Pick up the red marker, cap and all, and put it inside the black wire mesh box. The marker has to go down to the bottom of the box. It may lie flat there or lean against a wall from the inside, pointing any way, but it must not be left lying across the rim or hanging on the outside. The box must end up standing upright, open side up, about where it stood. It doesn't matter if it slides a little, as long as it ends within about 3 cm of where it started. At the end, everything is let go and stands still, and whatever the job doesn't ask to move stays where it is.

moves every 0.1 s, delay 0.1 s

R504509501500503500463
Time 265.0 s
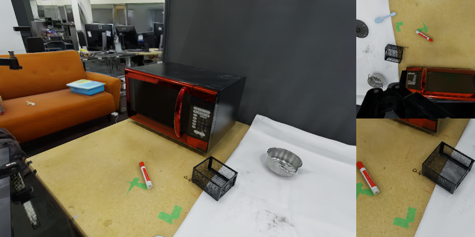C526 R443465342521597507420513559089e359415241

R508518502499505501463
R517539505499513502467
R526556507498519503477
R534573509498529504488
R538583510497535506500
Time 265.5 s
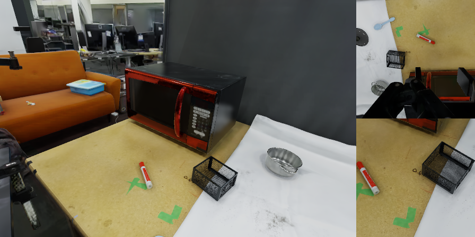C526 R446475343519598503428512568053e361412245

R539588511498541507500
R539589513498545509500
R537588514500548510500
R535587516501550511500
R533585517503552511500
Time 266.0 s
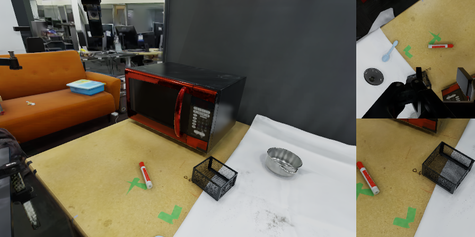C526 R459507345510599493470510595053e375404266

R532583519504552511500
R532582520505552510500
R531583521506552510500
R530586521507552509500
R530589520508552508500
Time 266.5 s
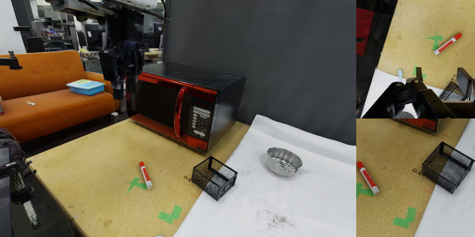C526 R470538348494600497532505595053e403405284

R529591519508550507500
R528593517508547506500
R525589516508541505500
R522584515507536504500
R518574514505529503500
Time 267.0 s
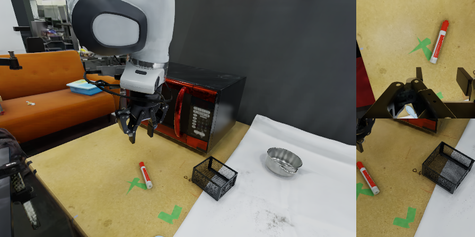C526 R477571353490599512578501563053e429417296

R515566514504523502500
R512553513503516501500
R510544513503510500500
R507532512502506500500
R505522511502504500500
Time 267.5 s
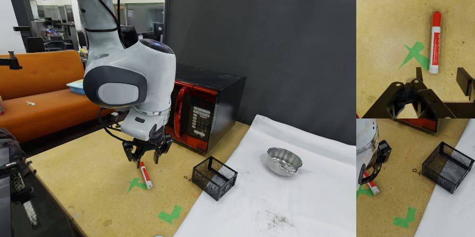C526 R480593355491598517590500544053e445433303

R505512509502503500500
R504505508501503500500
R503500506
R503499505
R502499505
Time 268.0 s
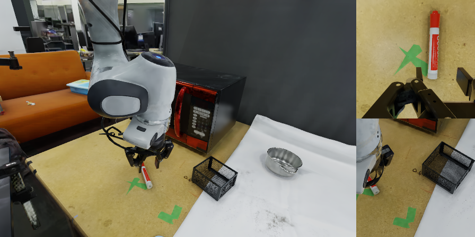C526 R481598356491598518590500543053e448437305

R501499504
R501499504
R500499503
hold
hold
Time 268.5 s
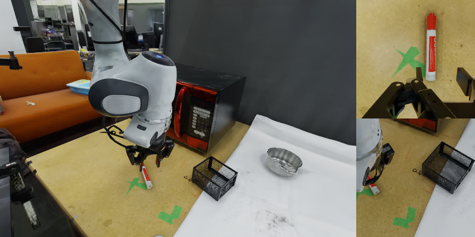C526 R482597357492598519591500541053e448438306

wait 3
R499506500
R497512501
R496522504
R495530506
R496533508
R497533508
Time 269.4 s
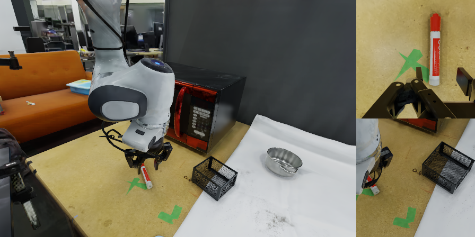C526 R480602358491598518591501541053e449441307

R499528507
R501523506
R503517505
R503512504
R504507503
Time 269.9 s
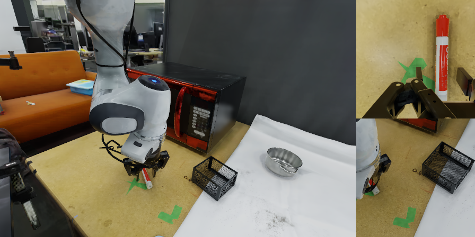C526 R478611360491598518591501541053e453449310

R503504502
R503502501
R502501500
R502501500
R502501499
hold
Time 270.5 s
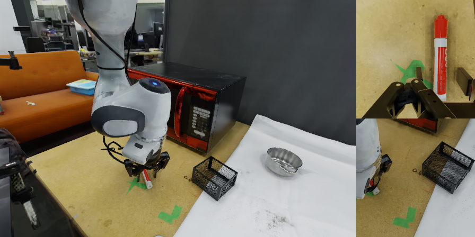C526 R479612361491598519591501540053e453450311

hold
hold
hold
hold
hold
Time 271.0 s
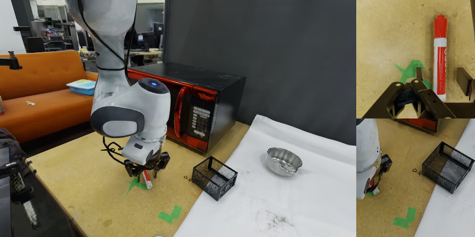C526 R479613361492598519591500541053e453451311

R500500500500499500460
R500500500500499500460
R500500500500499500460
R500500500500500500462
R500500500500500500472
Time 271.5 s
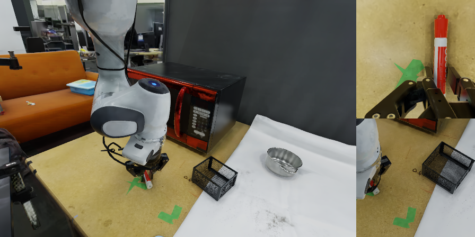C526 R479613361492598519591500542024e453451311

R500500500500500500482
R500500500500500500484
R500500500500500500484
R501491500500500500484
R502483500
R512464500499496500490
R521446499497493499490
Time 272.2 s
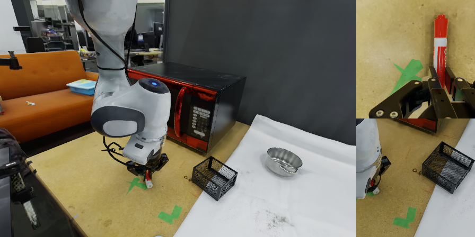C526 R480612361492598519591499542017e452449311

R539435496493481497490
R553429495489470495490
R562437494487461493490
R566448492485457491490
R568464491486456489490
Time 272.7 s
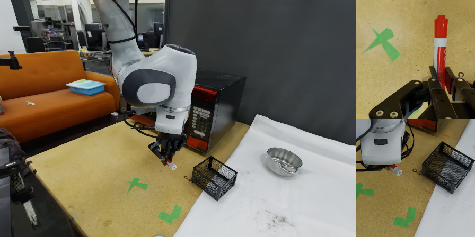C526 R498592362496599509574497567017e445439311

R569476490487456487490
R567486490489459488490
R567492491490462488490
R562498492492469490490
R558502493494474492490
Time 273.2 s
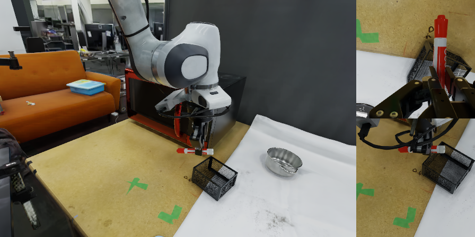C526 R523582361512599499531497595017e445440312

R549505495496482495490
R543506495497488496490
R532507496498493498490
R523507497498496499490
R513506498498498500490
